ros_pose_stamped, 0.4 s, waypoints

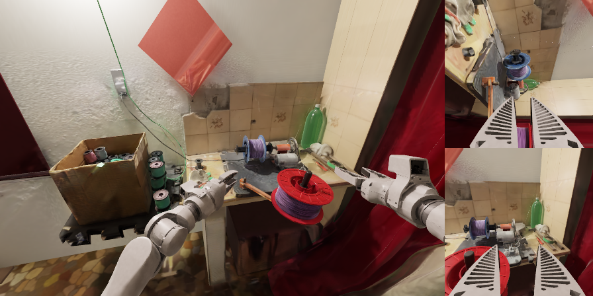R 373 -393 279, 96 -5 -26, -5 -100 0, 76. L 455 -14 197, 83 -54 -11, 5 -13 99, 31. Base. Camera -118 27 613, 89 0 -45, 0 -100 0
right_pose: {position: {x: 0.3733, y: -0.3932, z: 0.2788}, orientation: {x: 0.794, y: -0.020, z: 0.608, w: 0.013}}
right_gripper: {position: 0.0758}
left_pose: {position: {x: 0.4548, y: -0.0141, z: 0.1968}, orientation: {x: 0.670, y: 0.328, z: 0.341, w: 0.572}}
left_gripper: {position: 0.0309}
base: {forward: 0.0000, left: 0.0000, turn_left: 0.000}

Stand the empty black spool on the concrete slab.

right_pose: {position: {x: 0.4992, y: -0.3052, z: 0.2863}, orientation: {x: 0.796, y: -0.092, z: 0.595, w: 0.067}}
right_gripper: {position: 0.0766}
left_pose: {position: {x: 0.3956, y: 0.1319, z: 0.1875}, orientation: {x: 0.651, y: 0.394, z: 0.379, w: 0.526}}
left_gripper: {position: 0.0323}
base: {forward: -0.0001, left: 0.0000, turn_left: 0.000}
